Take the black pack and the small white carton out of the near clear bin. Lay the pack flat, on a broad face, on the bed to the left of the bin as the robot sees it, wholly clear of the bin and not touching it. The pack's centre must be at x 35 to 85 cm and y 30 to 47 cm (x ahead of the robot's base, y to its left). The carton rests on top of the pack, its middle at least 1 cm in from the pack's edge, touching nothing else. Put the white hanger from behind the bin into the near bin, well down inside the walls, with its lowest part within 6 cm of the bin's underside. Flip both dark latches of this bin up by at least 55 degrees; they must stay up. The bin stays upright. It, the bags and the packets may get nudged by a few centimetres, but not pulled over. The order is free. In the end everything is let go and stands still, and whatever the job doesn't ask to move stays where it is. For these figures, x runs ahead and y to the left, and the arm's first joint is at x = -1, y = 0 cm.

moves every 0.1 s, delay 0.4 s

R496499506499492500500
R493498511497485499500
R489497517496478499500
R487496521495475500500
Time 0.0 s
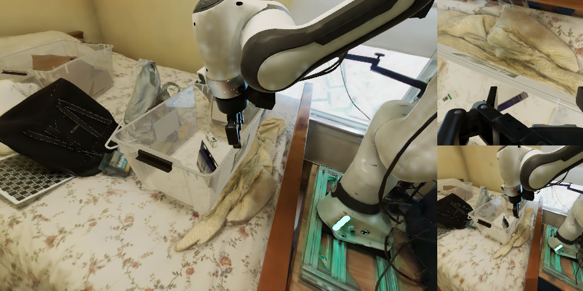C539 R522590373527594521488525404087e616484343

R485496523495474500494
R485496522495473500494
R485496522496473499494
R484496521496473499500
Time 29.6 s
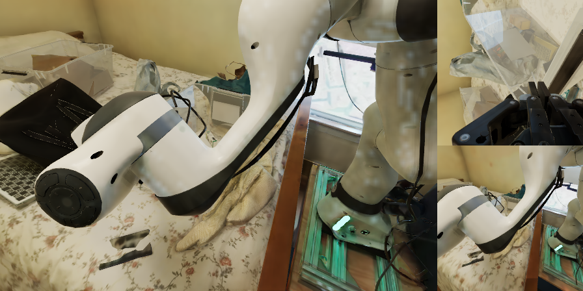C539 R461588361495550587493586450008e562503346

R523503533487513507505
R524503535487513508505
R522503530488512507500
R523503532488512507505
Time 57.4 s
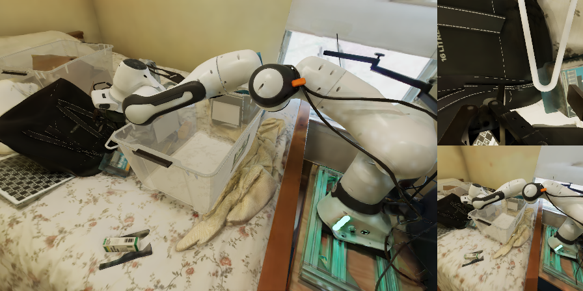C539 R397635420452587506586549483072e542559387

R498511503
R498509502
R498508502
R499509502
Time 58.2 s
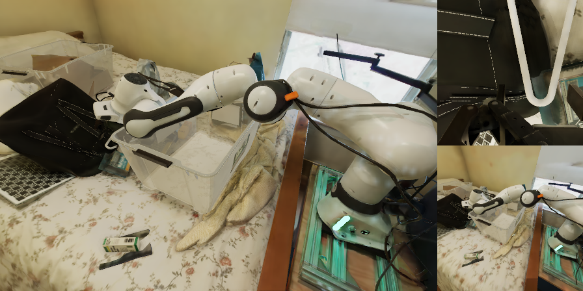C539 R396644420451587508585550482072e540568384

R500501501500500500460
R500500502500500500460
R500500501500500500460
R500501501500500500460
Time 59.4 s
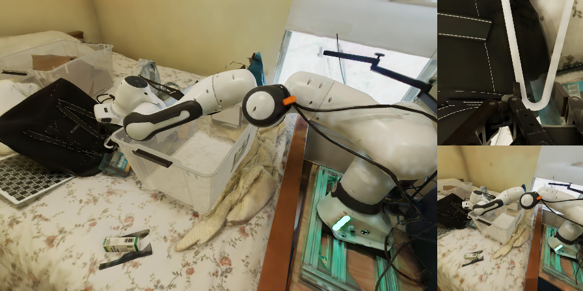C539 R396646420450586508584550481040e540570383

R501500499
R501500499
R500500499
hold
R499489494497501499490
R499477489495502499490
R498466483493502498490
R498458479492503497490
R499457470492504495490
R500459463493505494490
R500466456494505494490
R500471452495505494490
R501479460497505494490
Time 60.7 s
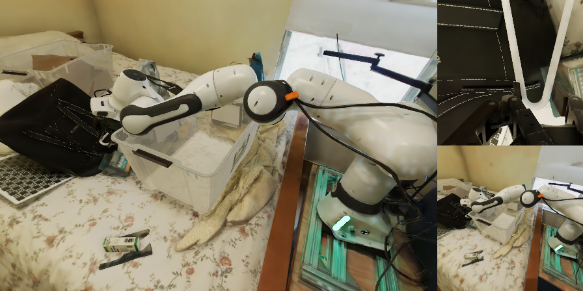C539 R393638417449586504583551477040e540567383

R501472461495506495490
R501463461493507496490
R501449462489509498490
R502438461486509500490
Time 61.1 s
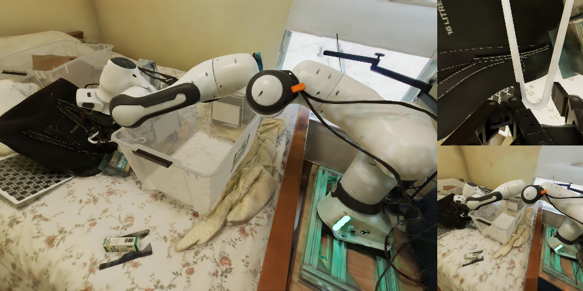C539 R391629405450587501583548471040e539560381

R503431462484509500490
R504430462484509500490
R506431466486506501490
R507433471489504501490
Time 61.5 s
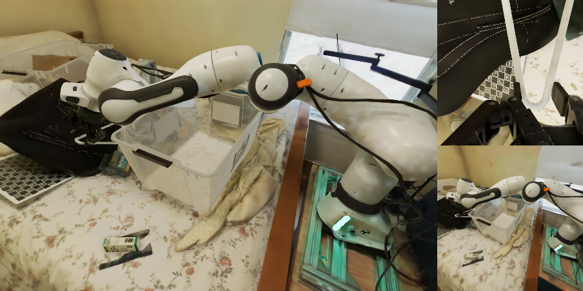C539 R388619393449586496580546462040e538554378

R510438483498496502490
R511441494507490502490
R514445501513485503490
R516446505517482504490
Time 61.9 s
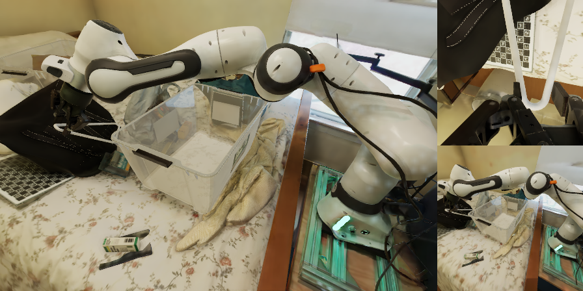C539 R385598382443581487574544449040e540544377

R526452507518482502490
R535458509518483500490
R547470509515489494490
R556481509512495488490
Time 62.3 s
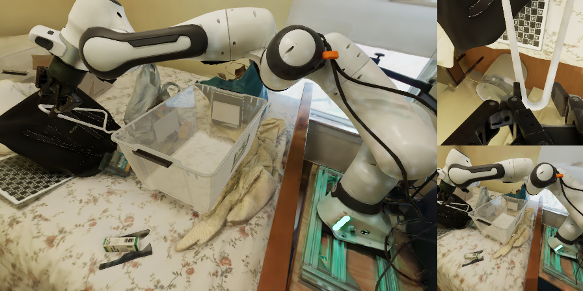C539 R385580380439578484575551458040e543536378

R562489508510499484490
R552493506507501486490
R552496506506503486490
R555498506504504486490
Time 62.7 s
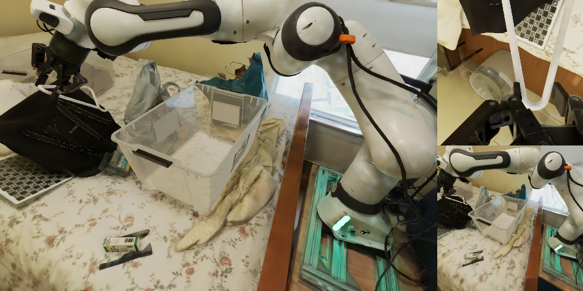C539 R391567382439578485578557476040e549527381

R559499505504505485490
R551497505503505488490
R553495505503505488490
R556495504503505487490
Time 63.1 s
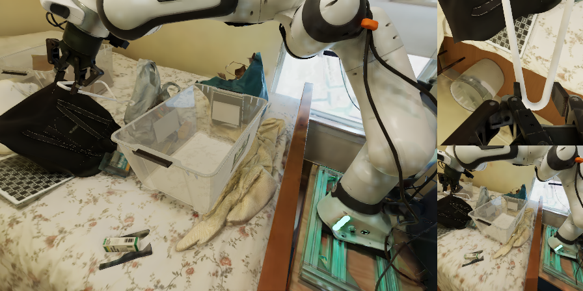C539 R404565383448585489585549480040e557517382

R561495504503506486490
R551493504503505489490
R552492504504505489490
R554493504504505488490
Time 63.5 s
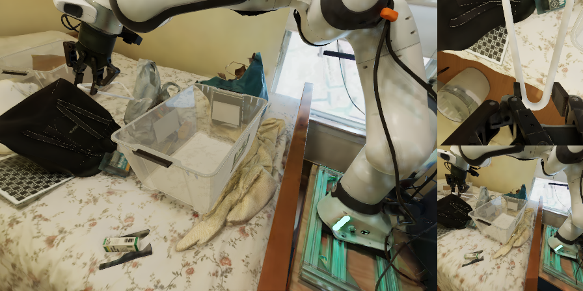C539 R416566385457590492589541479040e564509381

R559493504504506487490
R549492504503506489490
R550493504503506489490
R552494504504506488490
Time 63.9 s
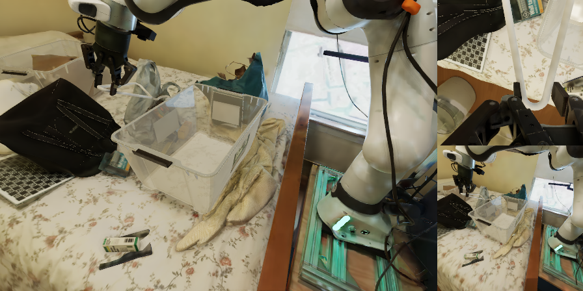C539 R429567386466594495592532478040e571503379

R556496504504506487490
R547494503504505489490
R546499503504506489490
R547505502504506488490
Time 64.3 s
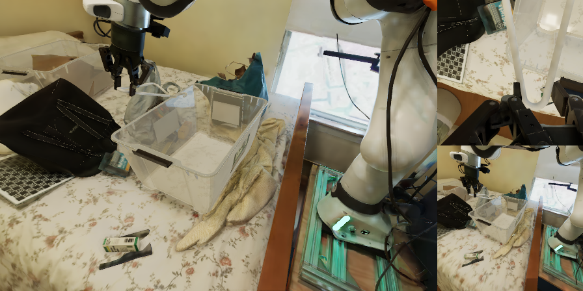C539 R442567387477597498595522476040e576498376

R550511503504506487490
R540507503503506489490
R535513503503505493490
R532518503502504497490
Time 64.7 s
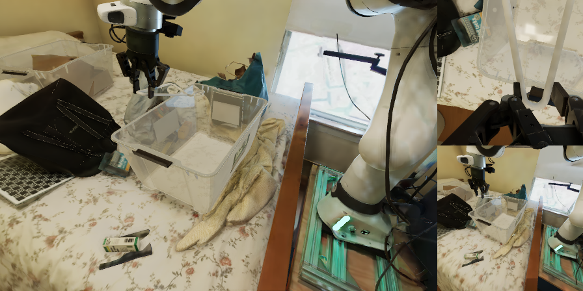C539 R454570388488599501596512474040e581494373

R532525504502503499490
R525519504503503501490
R519522505503502501490
R514525504503501502490
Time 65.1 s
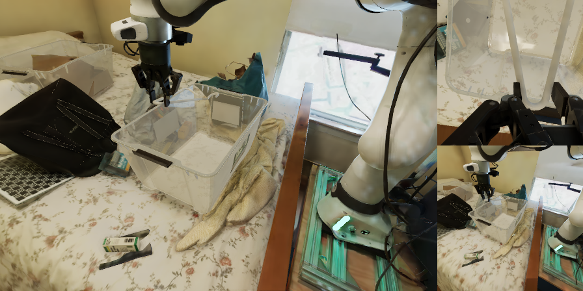C539 R464576388499600502596502471040e583493370

R511531504503500502490
R508523504503500502490
R506525505503500502490
R503528505503500502490
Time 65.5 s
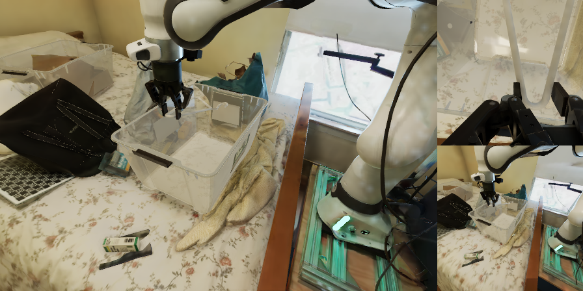C539 R472587388501600502595500469040e586491369

R501534506503500502490
R498528505503500502490
R496531504503501502490
R495533504503501502490
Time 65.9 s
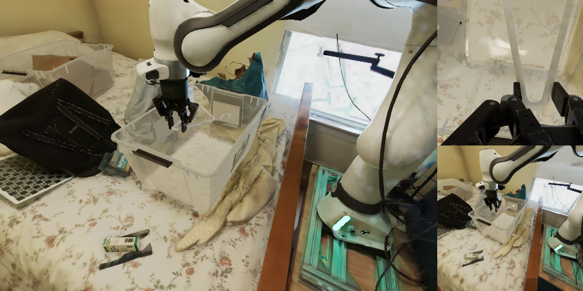C539 R475598388501600501595499469040e586491369

R495538503504501502490
R494530503503501502490
R494532503503501502490
R493534503503501502490
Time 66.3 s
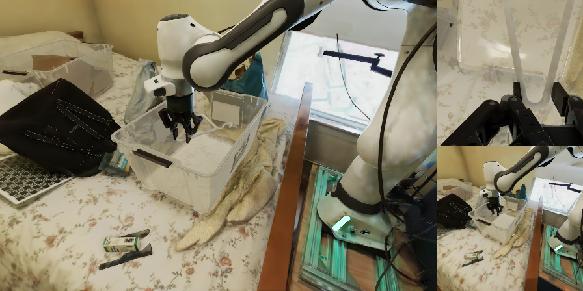C539 R478609389501600501595500470040e585493372

R493539504503501502490
R493532503503501502490
R492534503502501502490
R492535504503501502490
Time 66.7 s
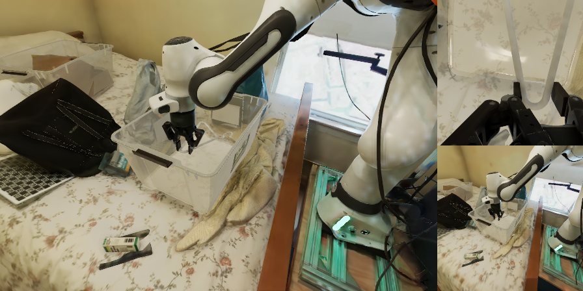C539 R480621388501600502595500469040e581495376

R492539504503501502490
R491530503503501502490
R490531503502500502490
R489530504503500502490
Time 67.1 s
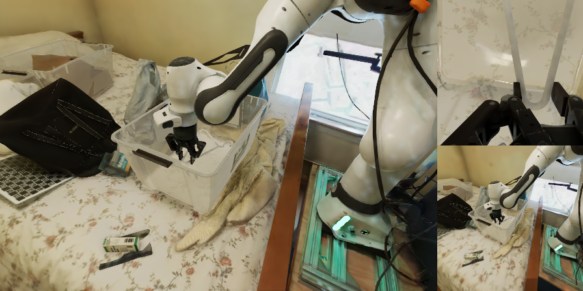C539 R481633388501600502595500469040e577499380

R488529505503501502490
R488528504503501502490
R486525504502501502490
R485520505502501502490
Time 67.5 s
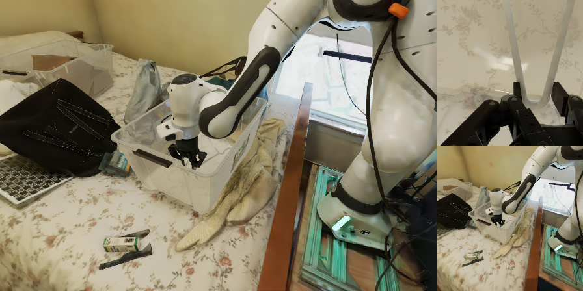C539 R482644388501600502595500469040e573504384

R484513506503501502490
R484510507503501502490
R485508507503501502490
R485508507503501502490
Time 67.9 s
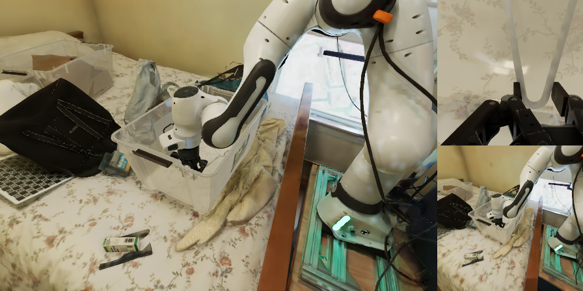C539 R483652388501600502595500470040e569508386

R485509507503501502490
R485510507503501501490
R486510507503501501490
R486507507503501502490
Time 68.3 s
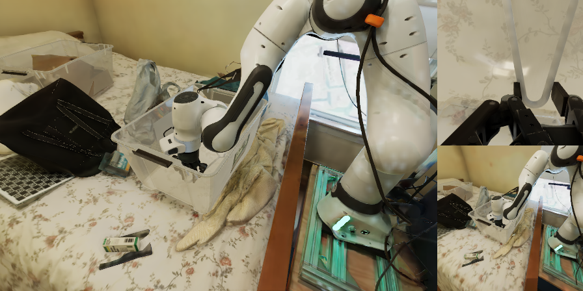C539 R483656388500600502595500469040e567510387

R486504508503501502490
R486501508503501502490
R486500508503501502490
R486500508503501502490
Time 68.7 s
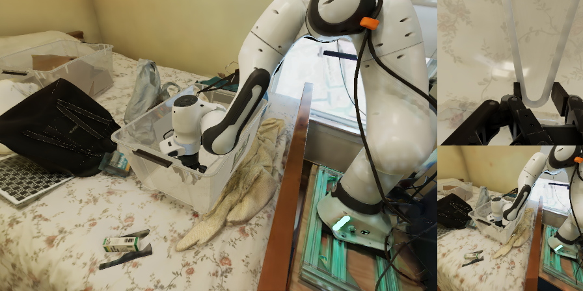C539 R483658387501600502595500469040e566511387

R486499508503501502490
R488499508503500501490
R492499506
R496499504
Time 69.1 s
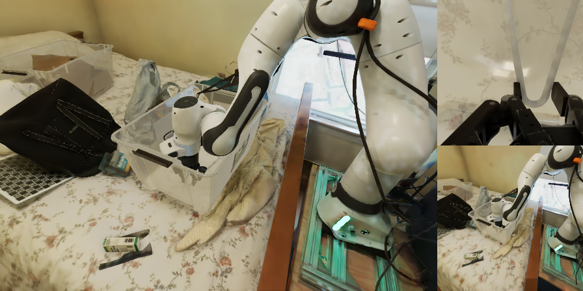C539 R483659387500600502595500469040e565512387

hold
hold
R503500499
R503500499
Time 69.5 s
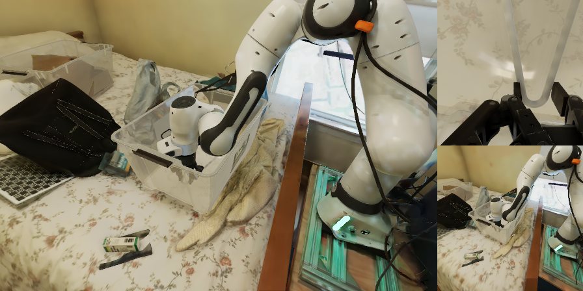C539 R479659389498600504595503469040e564513387

R503500499
R503500499
R503499499
R502499500
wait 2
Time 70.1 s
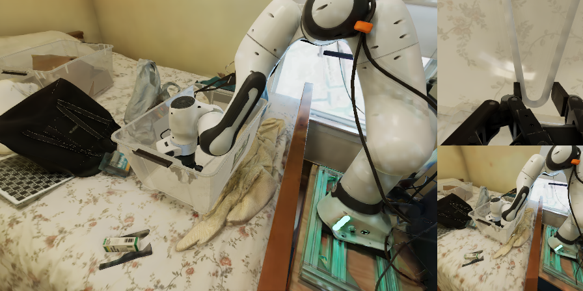C539 R479659389498600504595503469040e564513387

hold
R501499500500500500521
R501499500500500500521
R501499500500500500521
R500499500500500500514
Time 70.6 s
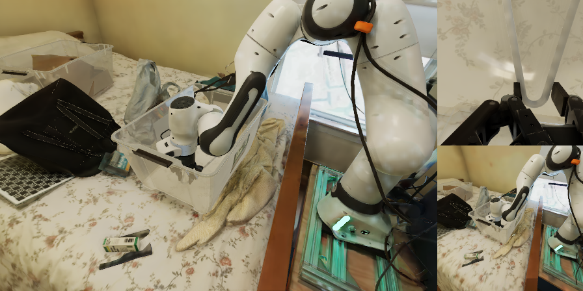C539 R479659389499600504595502469040e563513387

hold
hold
hold
hold
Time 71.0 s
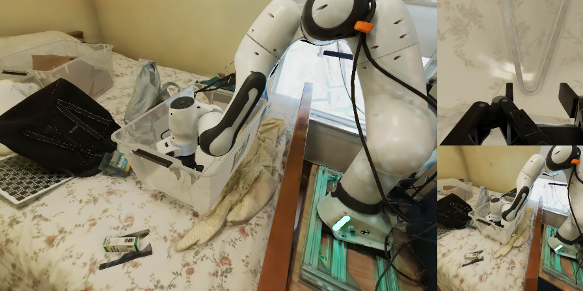C539 R479660389499600504595502469058e563513387

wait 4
R502476503
R504454507500501500500
R507446511499509500495
R511446513498517501495
R516454513497522501492
R518462512497525500500
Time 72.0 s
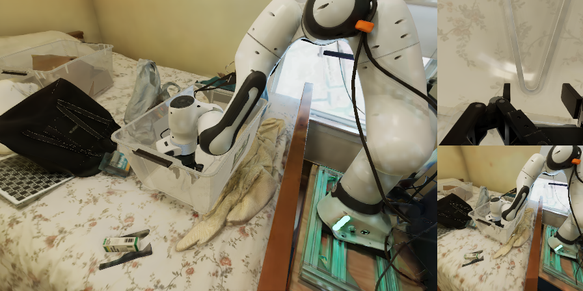C539 R479657390499600505595502469060e565512387

R518466511497526500493
R517467511497527501500
R516466511496527501493
R516466511496528501500
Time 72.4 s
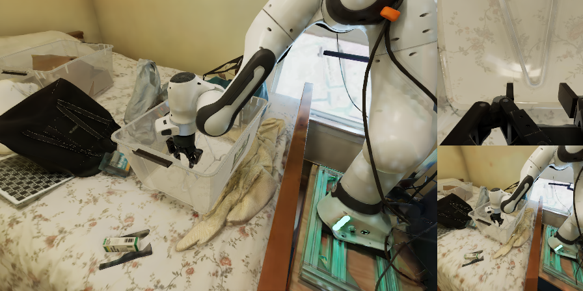C539 R479642395498600504588504454053e572504384

R516466512497528501493
R516466513497528501500
R517468513497528501492
R518469514497528501500
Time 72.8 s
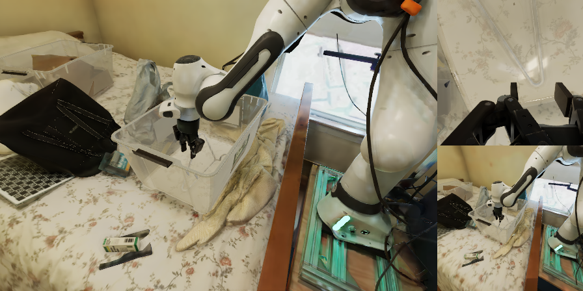C539 R482632400498600502573503432045e578499380

R519471516497528502493
R520473517497528502500
R522474518495527503493
R523475519493527504500
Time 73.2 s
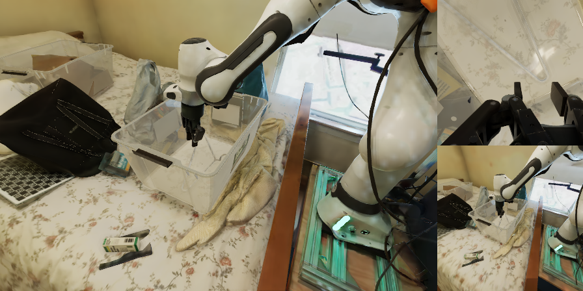C539 R485622405497600501551502414037e583494376

R524476521491526505494
R525478522490526506500
R526480522490526506494
R527481522490525506500
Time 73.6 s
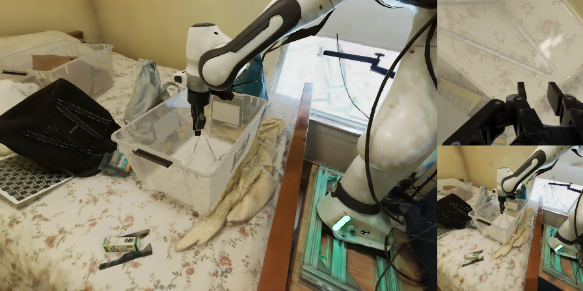C539 R489613411495600499525500403029e589491372

R528482523490525507495
R529483523490525507500
R530484524490525507495
R531484524490525507500
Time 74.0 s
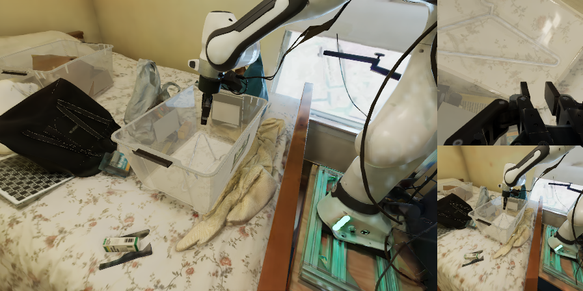C539 R495607418488599491500491400023e594489369

R530484524489525507495
R530484524489526507500
R530485524489526508495
R529485524490526508500
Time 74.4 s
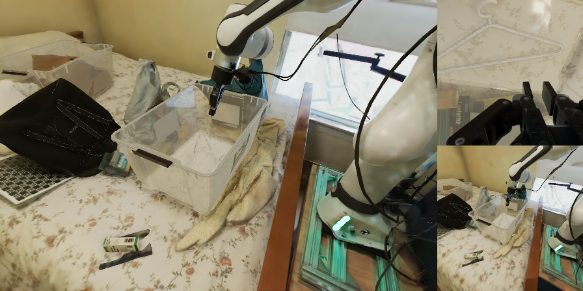C539 R502602426479597486476481405018e598487366

R529485524490525508495
R529486524490525507500
R528487524489525507495
R527488525489526508500
